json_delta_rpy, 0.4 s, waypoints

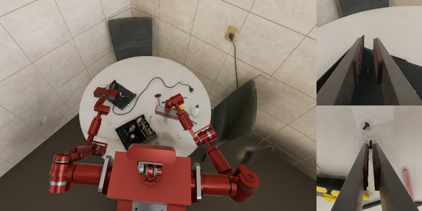R 488 -65 29, 19 -2 -98, 22 97 3, 5. L 729 379 68, 92 -10 -37, -11 -99 0, 12. Camera -119 -17 1225, 51 2 -86, 7 -100 3

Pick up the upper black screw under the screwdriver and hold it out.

{"right": {"position": {"x": 0.0, "y": 1.4, "z": 3.3}, "rotation": {"roll": 0.4, "pitch": 0.0, "yaw": -0.1}, "grip": 0.00}, "left": {"position": {"x": -2.1, "y": 0.0, "z": -6.2}, "rotation": {"roll": -0.1, "pitch": 0.6, "yaw": -0.1}, "grip": 0.12}}
